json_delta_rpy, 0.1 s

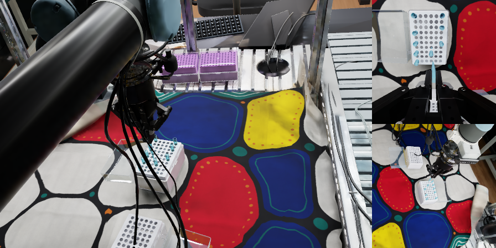R 581 -3 168, 0 0 -100, -18 -98 0, 8. Camera -1 -248 738, 72 20 -66, 14 -98 -13

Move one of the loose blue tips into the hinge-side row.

{"arm": {"position": {"x": 5.2, "y": 5.8, "z": 4.6}, "grip": 0.00}}
